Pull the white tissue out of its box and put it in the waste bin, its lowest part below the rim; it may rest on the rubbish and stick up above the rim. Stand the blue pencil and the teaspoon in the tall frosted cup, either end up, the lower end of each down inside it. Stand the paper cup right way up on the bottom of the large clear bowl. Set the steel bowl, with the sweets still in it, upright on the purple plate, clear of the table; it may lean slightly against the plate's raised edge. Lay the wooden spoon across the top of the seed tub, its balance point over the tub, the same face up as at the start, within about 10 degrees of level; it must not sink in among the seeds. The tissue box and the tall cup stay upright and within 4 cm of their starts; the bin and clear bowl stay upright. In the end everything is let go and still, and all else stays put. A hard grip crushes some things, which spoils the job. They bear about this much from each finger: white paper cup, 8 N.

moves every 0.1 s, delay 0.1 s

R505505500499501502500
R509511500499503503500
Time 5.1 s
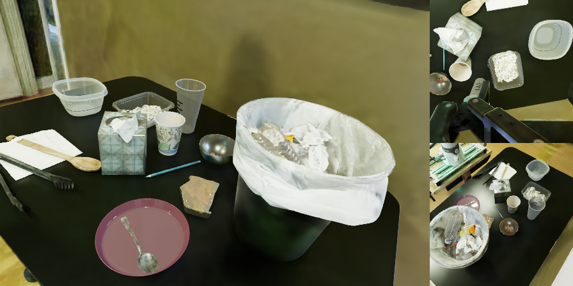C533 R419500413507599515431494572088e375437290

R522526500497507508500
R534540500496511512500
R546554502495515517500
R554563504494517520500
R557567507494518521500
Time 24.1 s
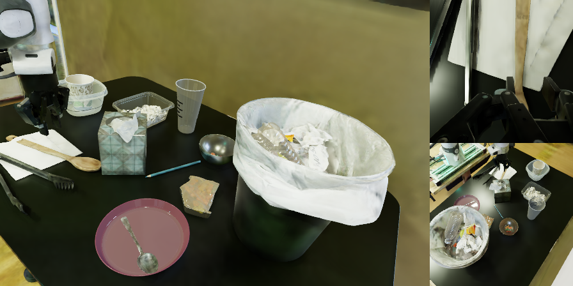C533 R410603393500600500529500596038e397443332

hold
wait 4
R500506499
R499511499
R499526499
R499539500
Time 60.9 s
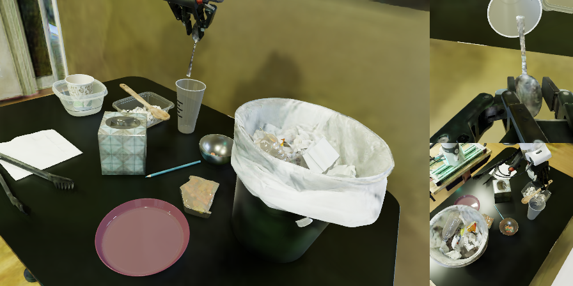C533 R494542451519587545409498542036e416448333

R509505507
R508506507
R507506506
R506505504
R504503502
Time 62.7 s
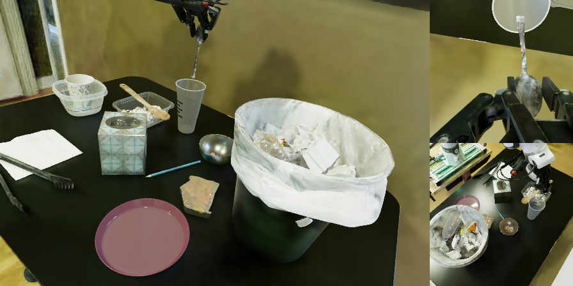C533 R496544453520587544409500541036e419450335

R495550494
R498564496
R500571499
R501572501
R501569502
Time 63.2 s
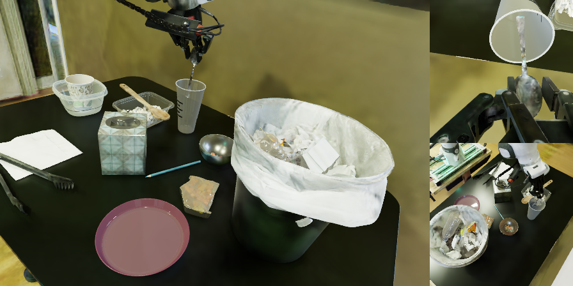C533 R494562449519589542409500541036e422453338

R501555503
R501543504
R501530505
R501521506
R502512506
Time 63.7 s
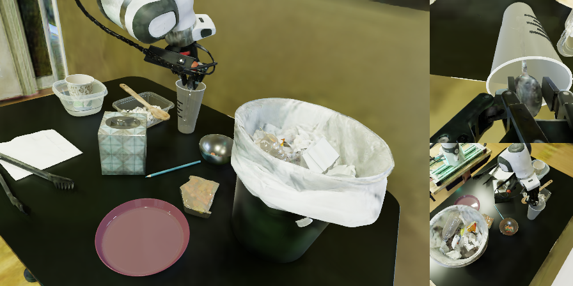C533 R494581448519589542409501541036e427461344

R502507506
R502503506
R502502506
R502502506
R502502506
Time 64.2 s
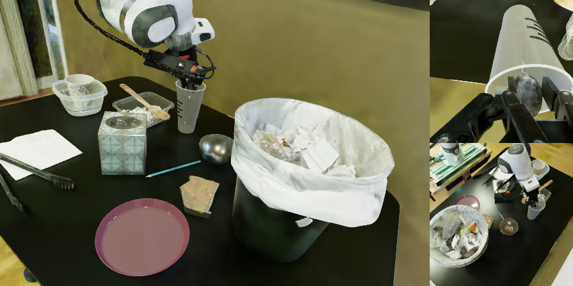C533 R494583448520588542409501541036e428462345

R502503505
R502503503
R502503503
R501501502
hold
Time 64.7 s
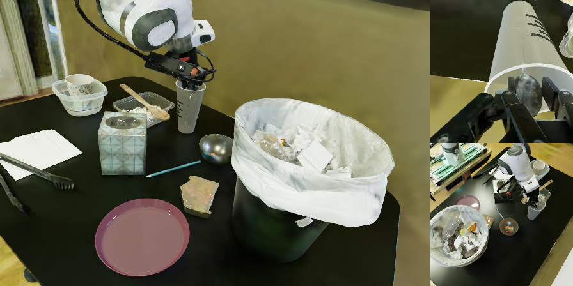C533 R494584449520587544409500541036e429463345

hold
hold
hold
hold
hold
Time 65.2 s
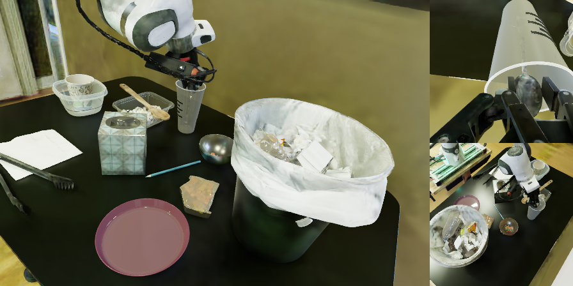C533 R494583450520587545409500541036e430463345

R499500499499500501514
R499500499499500501506
R499500499499499501506
hold
hold
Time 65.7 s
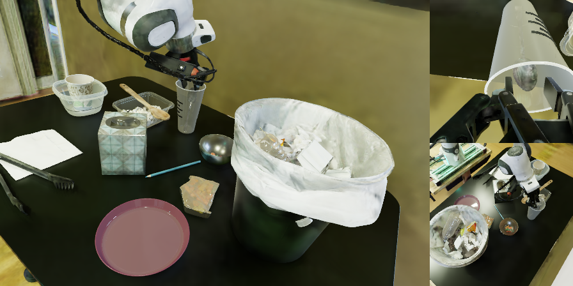C533 R494583450520587545409500541042e430463345

hold
hold
hold
hold
hold
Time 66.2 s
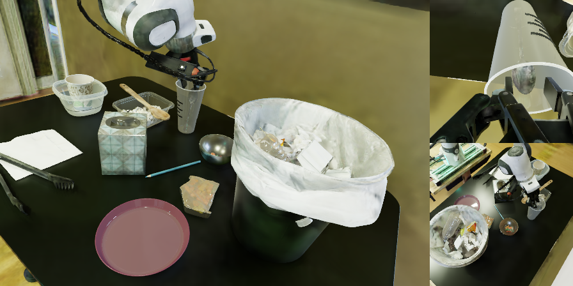C533 R494584450519588544408500540042e430463345

R499492498
R498485497
R497468493
R495454490
R496453482497500500491
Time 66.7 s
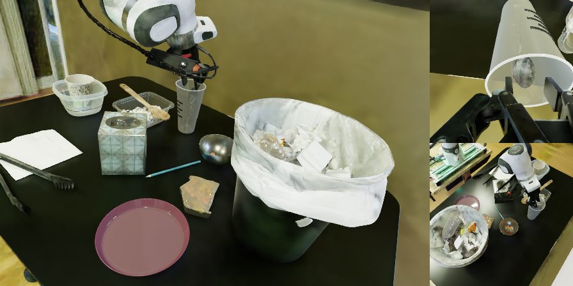C533 R495578450519588545408499540042e428461343

R497458475495501500491
R504472455490500500493
R513484437485500500500
R520502424479500499500
R524514419476499499500
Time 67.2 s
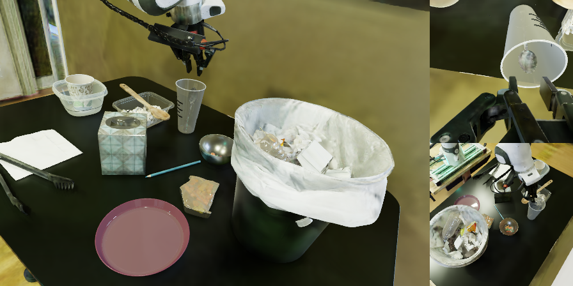C533 R498567437516593534408502538032e424454337

R520537431474499499500
R515556445473499499500
R510563466476500499500
R508566483479500498500
R510553496485501497500
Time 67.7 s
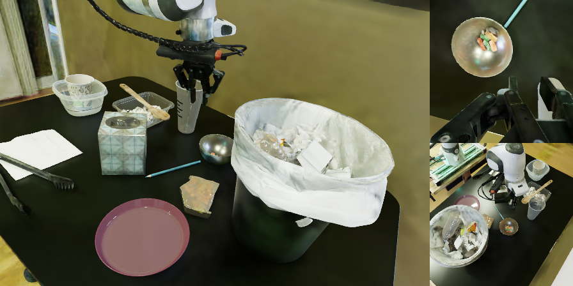C533 R502584415513599504406511532032e426456338

R512539501489501496500
R513521502493502496500
R513508501495502496500
R511500500497502496500
R510498500498502495500
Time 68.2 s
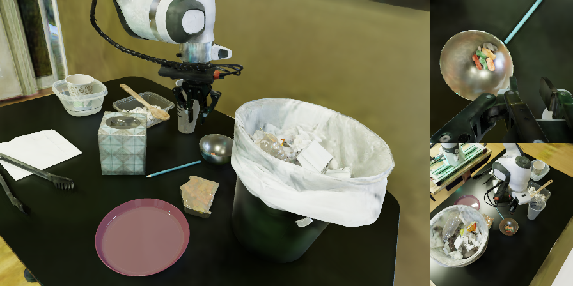C533 R503594415512599496406513531032e429463345

R508499499498502495500
R507500499498502496500
R505501500498502497500
R503501501
R502502501
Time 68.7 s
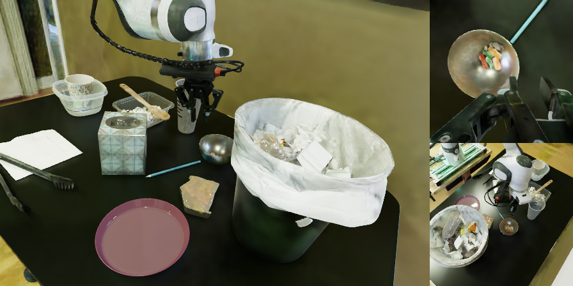C533 R504593415515599494407516532032e429463345

R501502500
hold
hold
hold
hold
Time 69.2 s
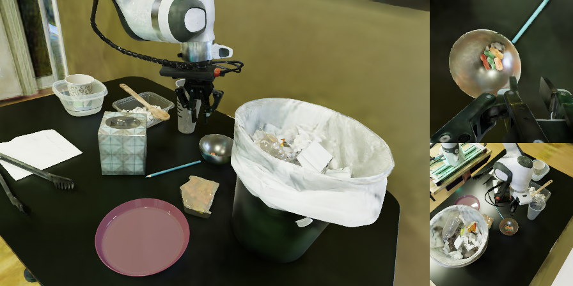C533 R505594415516598493407517532032e429464347

hold
R501506500
R502512500
R505528499
R508542499501499499500
R510545500
R511544502
R510534503
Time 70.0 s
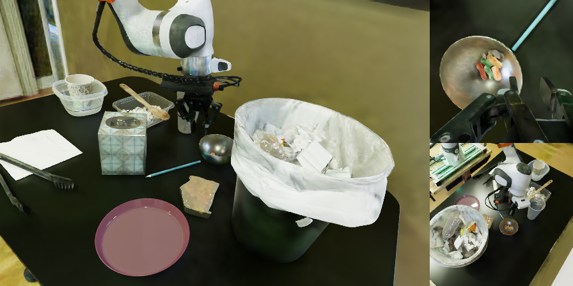C533 R506606413515598491407517531032e432469349

R510524505503500499500
R508512505503500499500
R507504505503500499500
R506500505503500499500
R504499504503500499500
